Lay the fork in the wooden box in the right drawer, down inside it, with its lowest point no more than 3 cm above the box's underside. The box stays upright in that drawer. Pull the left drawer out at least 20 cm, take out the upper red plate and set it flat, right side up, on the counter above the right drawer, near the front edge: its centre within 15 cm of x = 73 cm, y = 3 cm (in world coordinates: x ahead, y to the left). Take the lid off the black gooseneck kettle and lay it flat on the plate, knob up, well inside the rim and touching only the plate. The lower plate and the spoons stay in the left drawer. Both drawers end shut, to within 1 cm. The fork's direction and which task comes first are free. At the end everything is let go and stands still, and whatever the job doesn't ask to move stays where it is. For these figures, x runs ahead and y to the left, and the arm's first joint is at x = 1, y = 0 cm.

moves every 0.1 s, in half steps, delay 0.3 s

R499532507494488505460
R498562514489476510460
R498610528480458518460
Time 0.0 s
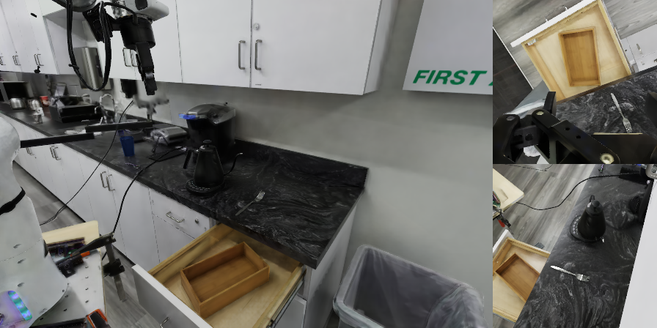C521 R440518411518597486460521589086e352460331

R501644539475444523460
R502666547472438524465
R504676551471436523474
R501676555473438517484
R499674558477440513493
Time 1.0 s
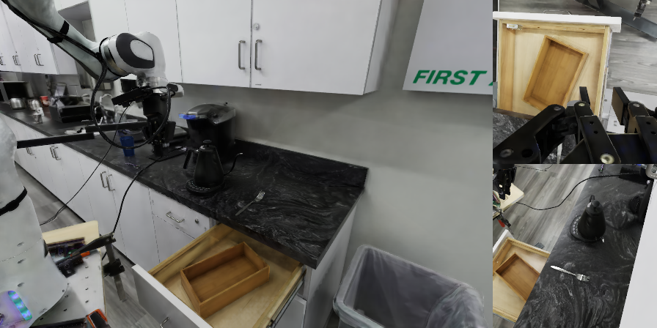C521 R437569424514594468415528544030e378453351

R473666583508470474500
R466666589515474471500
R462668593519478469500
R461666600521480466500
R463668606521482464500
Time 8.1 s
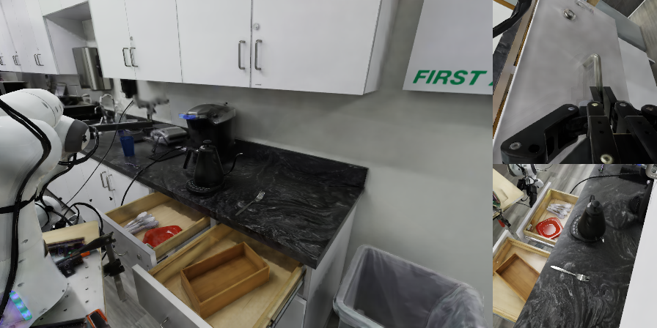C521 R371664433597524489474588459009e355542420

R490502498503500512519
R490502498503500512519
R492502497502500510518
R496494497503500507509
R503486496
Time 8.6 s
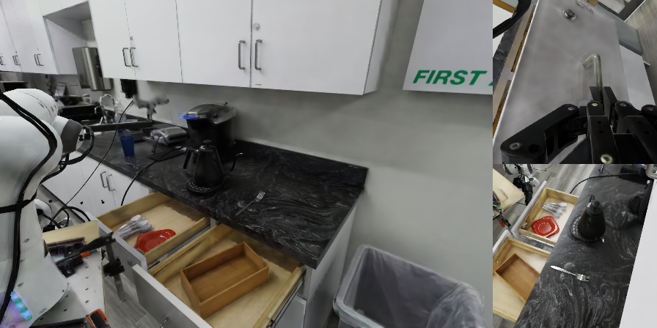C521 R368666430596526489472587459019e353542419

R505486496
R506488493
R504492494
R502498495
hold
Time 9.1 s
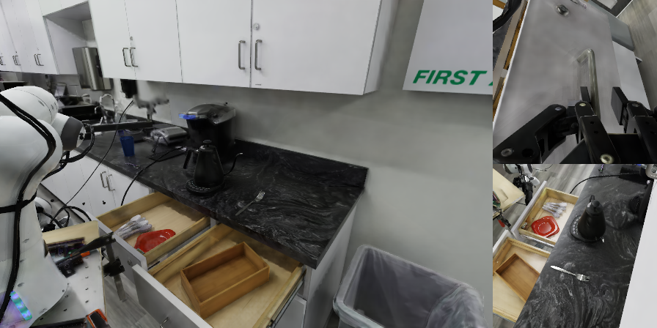C521 R367665430595529489469586460028e353540419

hold
R499504503
R498502505
R499502503
R499502503
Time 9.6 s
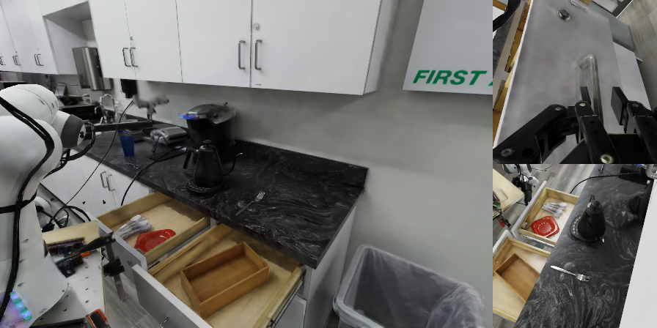C521 R368664429595529490469587461028e354538420

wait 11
R477492493
R455482488
R441472492502506519500
R438462496508512536500
R453458504513520556500
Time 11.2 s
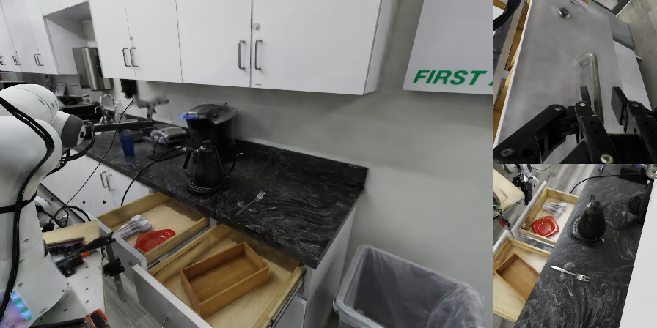C521 R366665429595530490468586461028e355537420

R474452510515524570500
R493444512518526576500
R502440510522524576500
R503434505532518573500
R496430502540514567500
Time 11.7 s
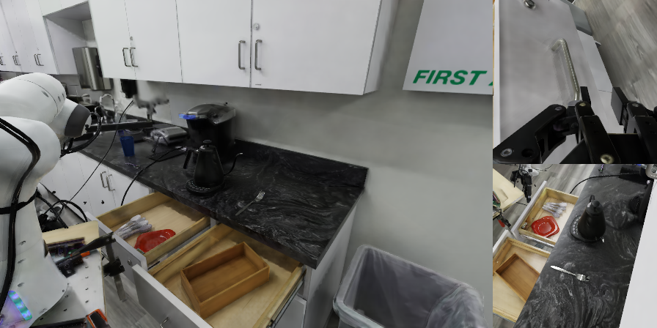C521 R352663433578561484438573471028e365524422

R492420497554510554500
R488410497564508543500e526344428
R487402501573508532500e491348420
R490394507575510529500
R529380524566518522500
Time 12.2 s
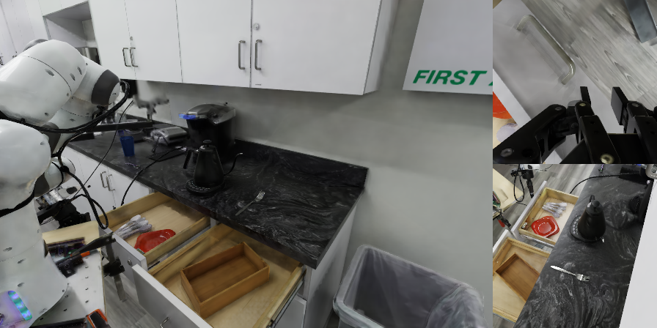C521 R348655440542591500409542496028e386501419

R566370537555528518500
R616368549532536512500
R651370553511542506500
R677382547498542505512
R685394537491538504512
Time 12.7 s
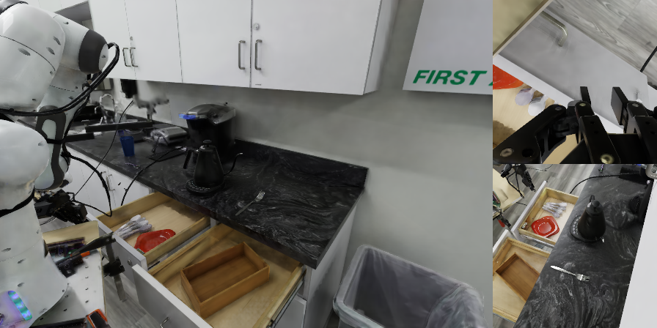C521 R350639447530590531405525520028e389482407

R687410523490530507509
R687424512490524507500
R685440499492516511500
R684452493494512511500
R685460489495510513500
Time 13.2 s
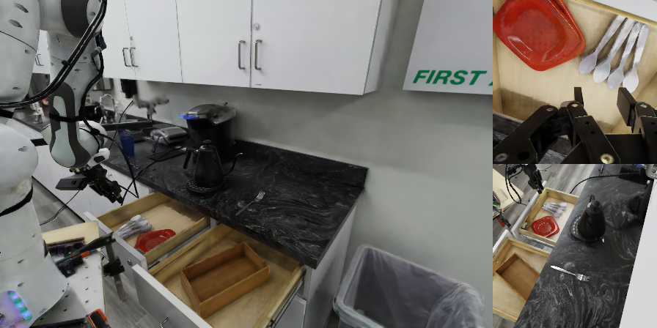C521 R387621459533592520413521544040e399468391

R683464489495508513500
R680464493495506513500
R679464500498506514500
R680464506500506513500
R681466508500506513500
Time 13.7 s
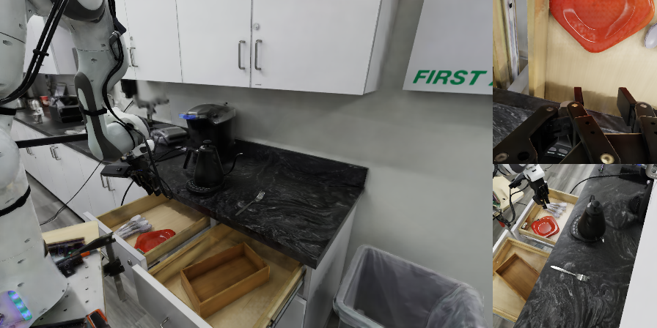C521 R423615459526595515415516550040e409464381

R680472511500504513500
R675478515501504515500
R674484518500504518500
R676488517498506519500
R677488519495506518500
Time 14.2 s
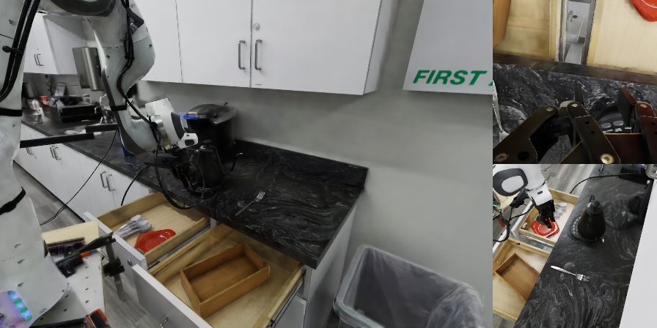C521 R459608460521597514417510555040e421466375

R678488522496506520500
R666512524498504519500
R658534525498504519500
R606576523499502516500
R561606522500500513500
